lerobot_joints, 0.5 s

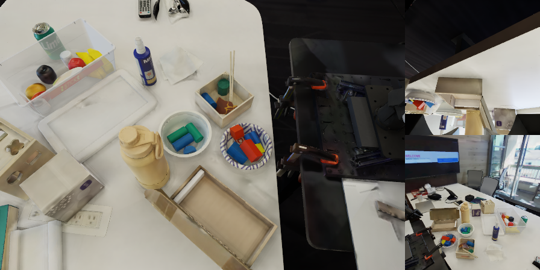R joints 77 164 135 -83 34 -59, 222 382 129, 47 -44 -77, 62 78 -6, 34. Camera 424 341 723, 3 -45 -89, -100 -7 0
{"j1.pos": 76.5, "j2.pos": 164.2, "j3.pos": 135.2, "j4.pos": -83.0, "j5.pos": 34.1, "j6.pos": -59.4, "grip.pos": 46}

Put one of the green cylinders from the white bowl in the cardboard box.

{"j1.pos": 65.4, "j2.pos": 141.9, "j3.pos": 123.5, "j4.pos": -79.7, "j5.pos": 26.1, "j6.pos": -50.1, "grip.pos": 45}
